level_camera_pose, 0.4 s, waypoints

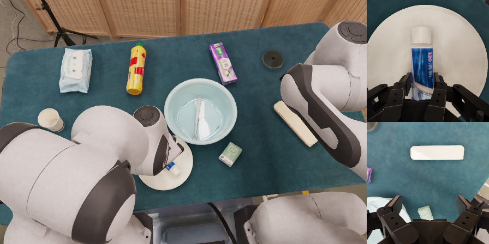R 332 805 385, -2 100 1, 58 2 -81, 85. L -76 1031 276, 6 100 -6, -73 0 -68, 35. Camera 1065, 0 93 37, 100 0 0
R583701346498600501558502419085 L481758319506600494427500432035

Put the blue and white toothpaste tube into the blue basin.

R597718348499600500599501488085 L480745320506600494427500432028
